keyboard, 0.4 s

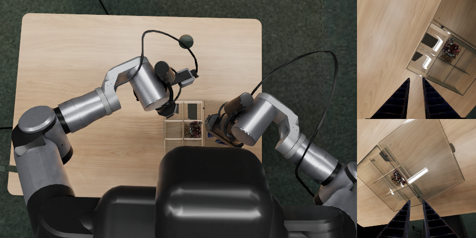R 104 1305 152, -27 96 1, 83 23 -51, 25. L -38 1303 256, 19 98 3, 49 -7 -87, 25. Camera 1403, 0 99 16, 100 0 0

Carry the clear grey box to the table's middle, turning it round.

R> d5 r1 w20 i4 q16 j1 L> a15 r1 s15 q8 j1
